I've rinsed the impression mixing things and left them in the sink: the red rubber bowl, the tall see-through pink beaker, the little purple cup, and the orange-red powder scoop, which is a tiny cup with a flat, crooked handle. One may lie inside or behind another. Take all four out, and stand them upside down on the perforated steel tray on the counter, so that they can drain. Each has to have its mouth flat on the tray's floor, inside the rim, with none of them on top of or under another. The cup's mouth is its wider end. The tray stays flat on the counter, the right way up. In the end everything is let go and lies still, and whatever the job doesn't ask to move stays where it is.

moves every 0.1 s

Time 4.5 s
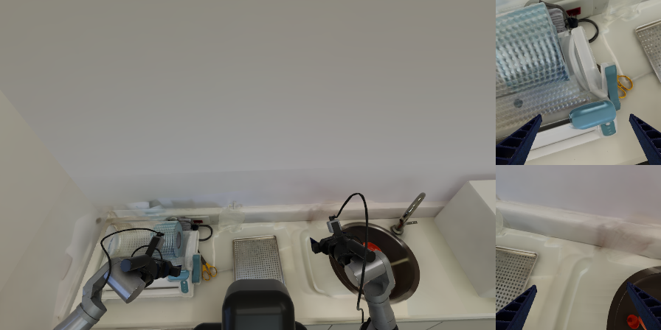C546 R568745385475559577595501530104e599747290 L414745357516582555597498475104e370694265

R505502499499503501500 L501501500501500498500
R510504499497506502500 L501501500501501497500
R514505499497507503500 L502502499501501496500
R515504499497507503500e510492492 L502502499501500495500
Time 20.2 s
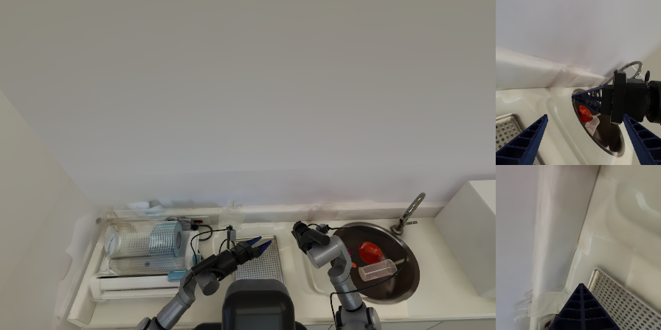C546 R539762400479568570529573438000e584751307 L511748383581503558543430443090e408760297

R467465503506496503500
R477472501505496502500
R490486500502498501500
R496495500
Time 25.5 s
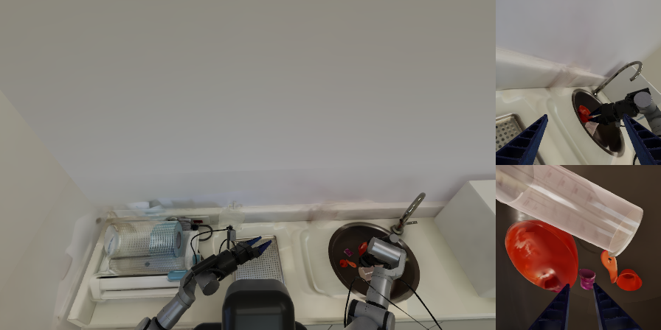C546 R630810387512595530424528441029e593743307 L511748383581503558543430443089e408760297

hold
hold
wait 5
R504510502
R507519504
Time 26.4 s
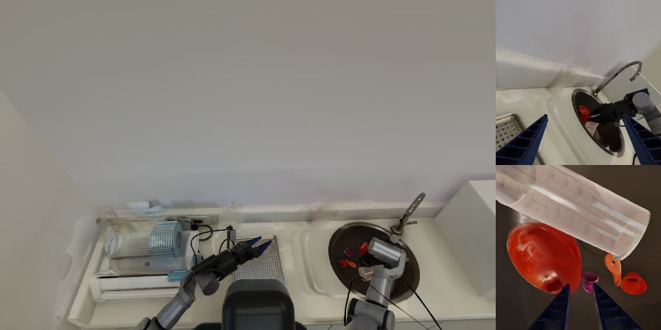C546 R632812388512595530424528442029e593742308 L511748383581503558543430443089e408760297

R506524503
R505523503
R503518502
R501512501
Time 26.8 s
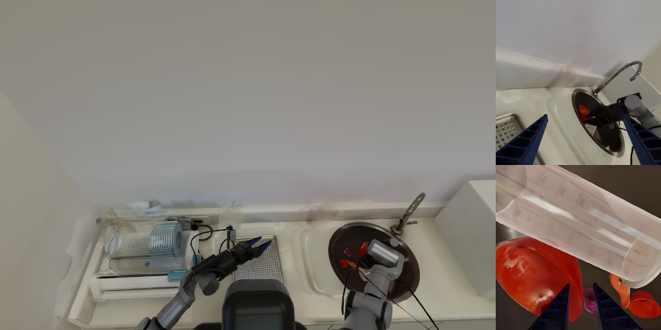C546 R634820389512595530424528442029e592739313 L511748383581503558543430443089e408760297

R500506500500501500471
R500502500500500500471
R499501500500500500485
hold
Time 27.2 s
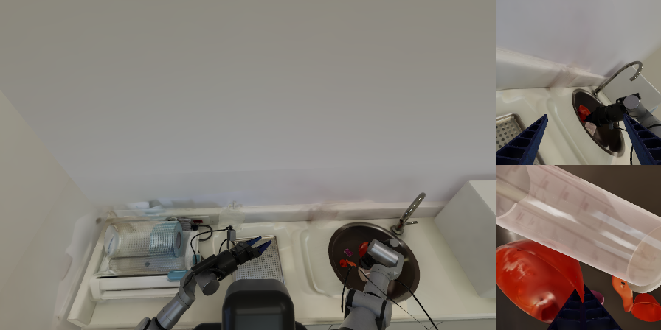C546 R634821389513595530423528443002e591738314 L511748383581503558543430443089e408760297

hold
hold
R498490500502497503498
R498479501504495505498
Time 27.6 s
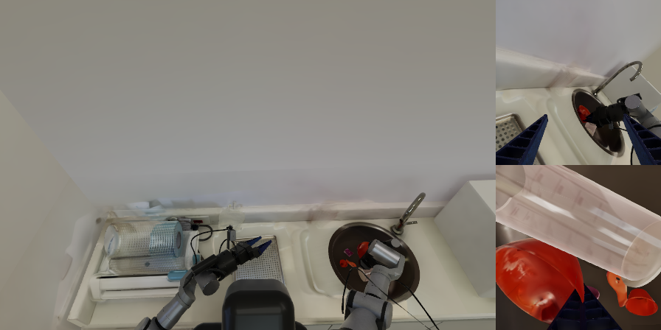C546 R633819389509595531424527440002e592739312 L511748383581503558543430443089e408760297

R495463503509494507498
R485453504511492510498
R478455502512491510498
R472458502512491510498
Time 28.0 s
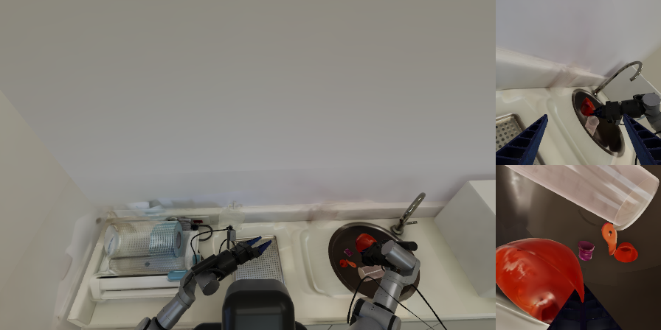C546 R625801390490588546428525435002e596742304 L511748383581503558543430443089e408760297

R466466499512491511498
R463469500512491511498
R462473498511490511498
R461473498512490511498
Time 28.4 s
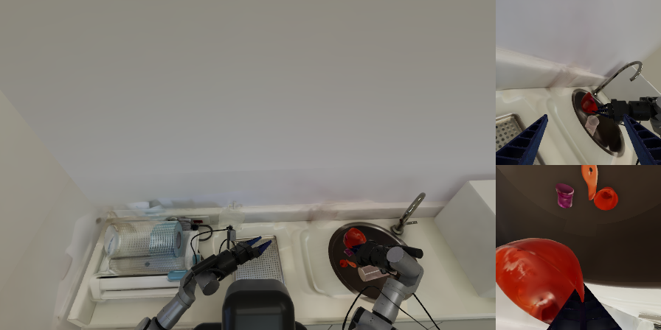C546 R608789390468576557434525429002e594747299 L511748383581503558543430443089e408760297

R465478497511492510498
R469482497509493508498
R476485498507495506498
R475485499508494507498
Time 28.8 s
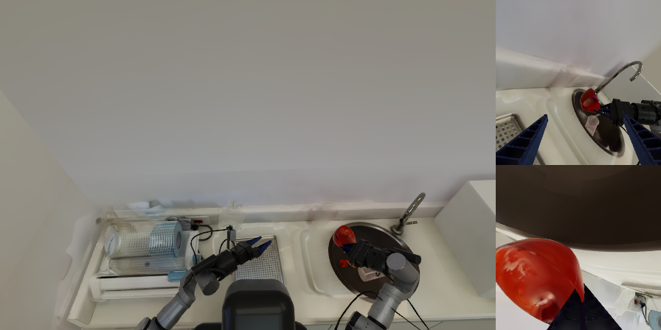C546 R595782390454564562438527426002e591752296 L511748383581503558543430443089e408760297

R471483498509493509498
R476487498507494507498e498505492
R476486497508494507498e499505492
R472486496508493508498
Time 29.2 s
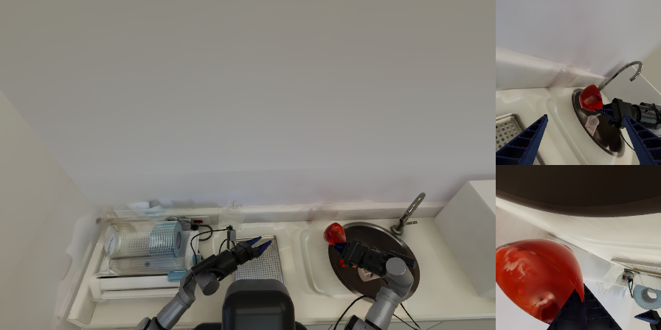C546 R583776389441550564442529424002e588755295 L511748383581503558543430443089e408760297

R476488497506494507498
R477486498507494507498
R471482498510493509498
R477486498508494507498e497504496
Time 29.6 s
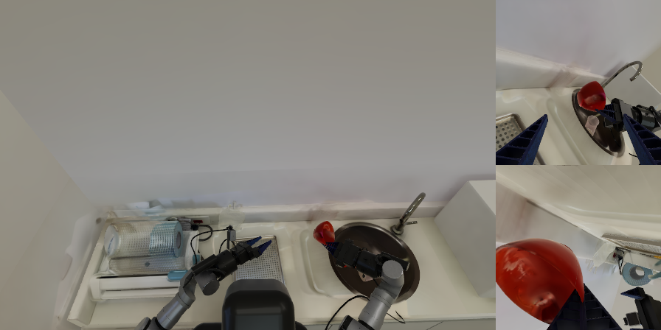C546 R572770388430535562447532422002e584757295 L511748383581503558543430443089e408760297

R478486498507494507498e500502496
R474486496508493508498
R478489497506494507498
R477486498507494508498
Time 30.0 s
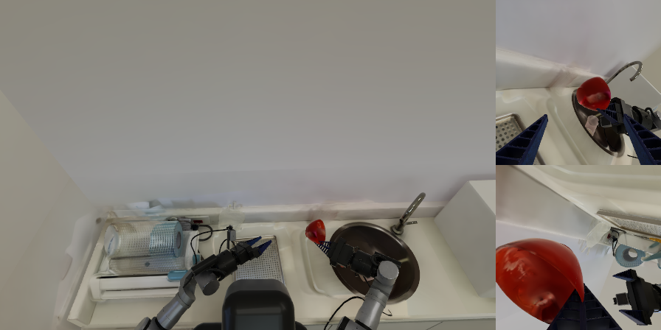C546 R562764387422521558450535421002e582758295 L511748383581503558543430443089e408760297

R470480497511492511498
R467478496511490512498e492501507
R469477496511490511498e495499508
R470479496511490511498
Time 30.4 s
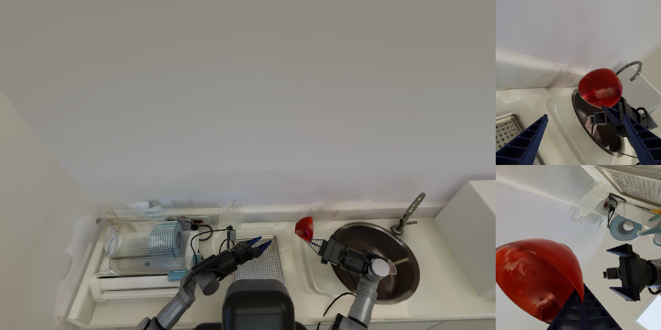C546 R549755385412498548455542421002e579759299 L511748383581503558543430443089e408760297

R470477496511490512498
R472476497510491512498
R473476496511490511498e494494516
R479481497509492509498e499493513
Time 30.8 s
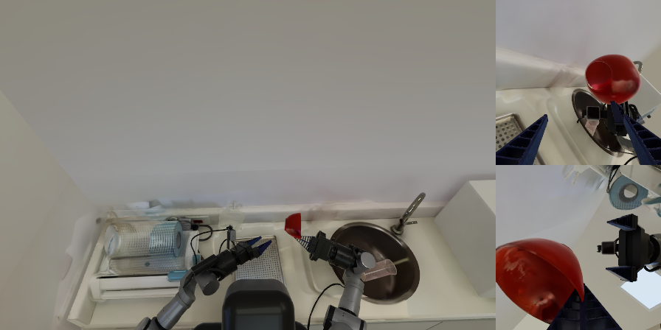C546 R538745383409476534459548422002e574757306 L511748383581503558543430443089e408760297

R485488498505494506498
R493493499503497503498
R498496500
hold
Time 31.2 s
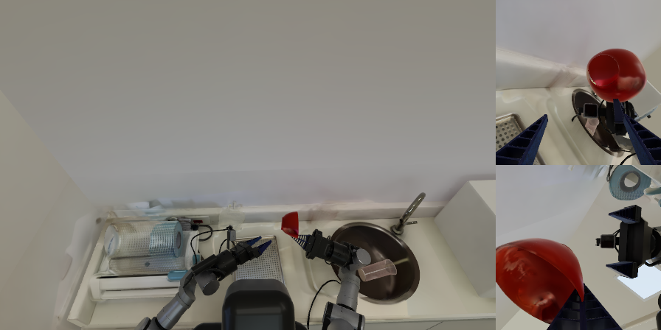C546 R535743383409472529460549422002e574756308 L511748383581503558543430443089e407759298

hold
R500499500500500500504 L503497504496503497500
L507494507493507494500
L506494508495506495500
L506496509494506495505
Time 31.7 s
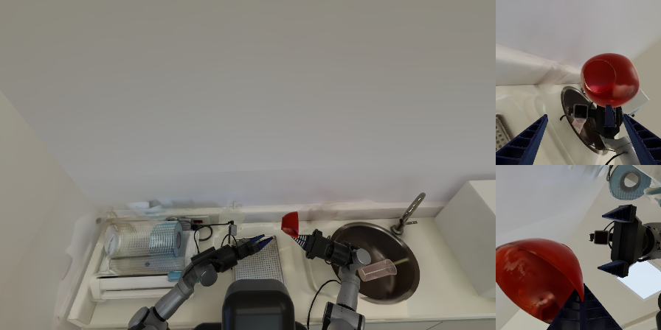C546 R535743383408472529460549423002e574756308 L513745385586501551532422447090e406754304

Re509498496 L507495509492507494505
Re510498496 L504495510494505495500
R500504499 L506494508494506495500
L507493509492507494500
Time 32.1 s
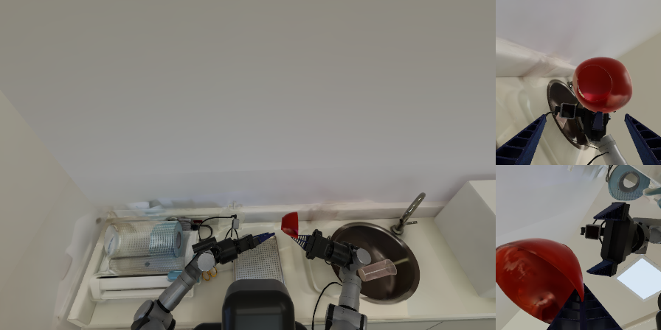C546 R535743383408473529461549422002e576756307 L517743388591498541520414453094e410753310

L505493510494505494500
L505494510494505494507
L506493509492507493507
Re509497497 L505493509493506494500
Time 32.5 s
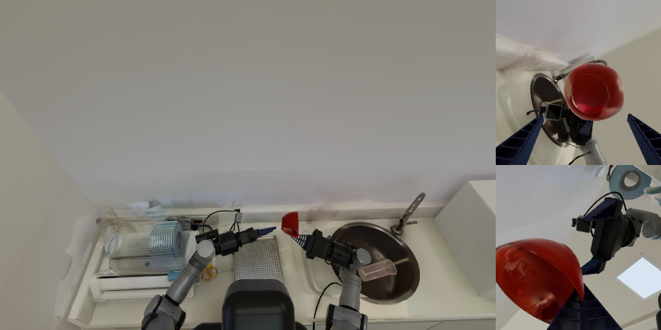C546 R535743383409472529460549423002e576756307 L520740391594494533508408461100e418753315

Re510497497 L507495509494505495500
R499503499 L509494508494505495500
L510494507494505495500
L511496506496504496500
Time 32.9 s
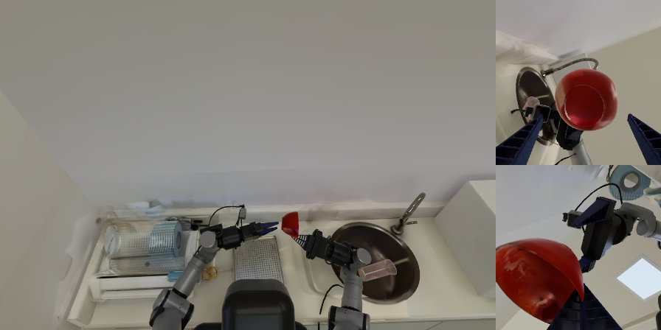C546 R535743383408472529460549422002e578755306 L524738393596490526498405468100e425751319

L513497504498502498500
L513497502498501498500
L508499501
Re507497498 L509500501
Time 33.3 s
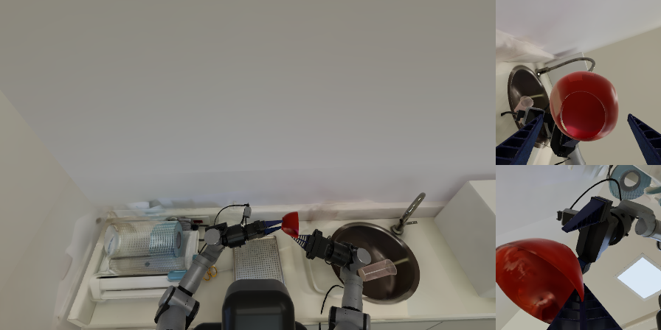C546 R535743383409472529460549423002e579755306 L528737394596488525495404471100e429750321

Re508497498 L512500500
R499502500 L515500499
R499500500 L509500500e501495505
L509500499e500494505
